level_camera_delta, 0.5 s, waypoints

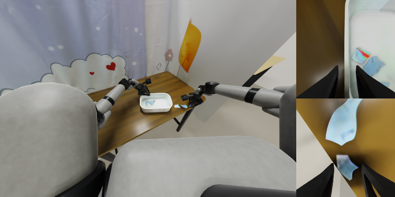R 354 537 439, 1 100 -1, -5 1 100, 41. L -2 483 521, 71 71 3, 4 0 -100, 27. Base. Camera 549, -1 72 69, 100 1 0

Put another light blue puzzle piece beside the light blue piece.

R498463504502499502501 L503483499500500500502 B500500500
